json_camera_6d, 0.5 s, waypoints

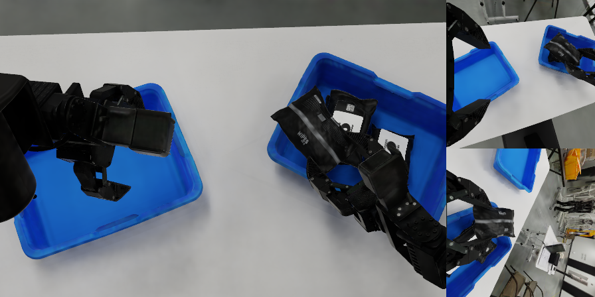R 171 3 907, -37 -52 77, 84 -55 4, 66. L -127 4 820, 27 19 94, -18 97 -14, 103. Camera 1024, 0 -34 -94
{"right": {"position": [0.171, 0.003, 0.907], "rotation": [-0.402, -0.658, -0.637, 0.837, -0.546, 0.036], "gripper": 0.066}, "left": {"position": [-0.127, 0.004, 0.820], "rotation": [0.945, 0.132, -0.300, -0.180, 0.974, -0.139], "gripper": 0.103}}

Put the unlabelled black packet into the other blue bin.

{"right": {"position": [0.247, 0.009, 0.936], "rotation": [-0.053, -0.795, -0.605, 0.998, -0.033, -0.045], "gripper": 0.052}, "left": {"position": [-0.131, 0.003, 0.817], "rotation": [0.945, 0.132, -0.300, -0.180, 0.974, -0.139], "gripper": 0.103}}
